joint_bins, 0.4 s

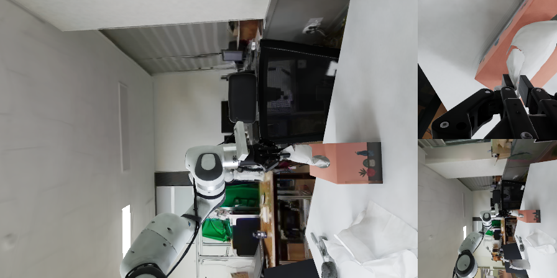R joints -5 61 2 -57 0 121 -75, 798 -57 223, 7 0 -100, -93 35 -7, 13. Camera 97 -609 421, 82 57 8, 5 7 -100

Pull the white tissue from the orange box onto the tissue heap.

127 123 129 127 129 124 127 2
